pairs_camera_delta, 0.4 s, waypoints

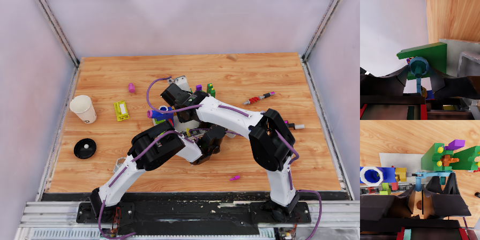R 30 -22 992, -1 -14 99, 95 -32 -3, 14. L 107 -53 1033, 13 -81 58, -15 56 82, 58. Camera 955, -4 -51 -86

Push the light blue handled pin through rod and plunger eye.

R: position x=+11 y=+28 z=-9 rotation rx=-4.9 ry=-1.8 rz=+1.5 grip=-14 | L: grip=-41
